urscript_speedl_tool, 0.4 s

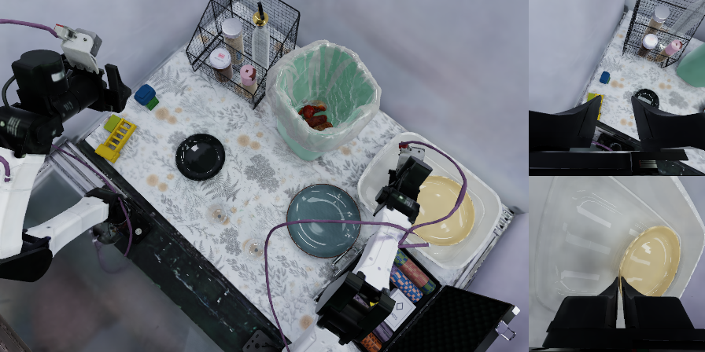R 400 902 166, 54 78 33, 84 -45 -31, 5. L -342 663 377, 25 57 78, 96 -1 -29, 59. Camera 963, 0 97 24, 100 0 0

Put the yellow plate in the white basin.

speedl(in_tool([-0.011, -0.012, 0.021, 0.00, 0.00, 0.00]), a=5) # right
rq_move(255) # right
speedl(in_tool([0.000, 0.000, 0.000, 0.00, 0.00, 0.00]), a=5) # left
rq_move(90) # left
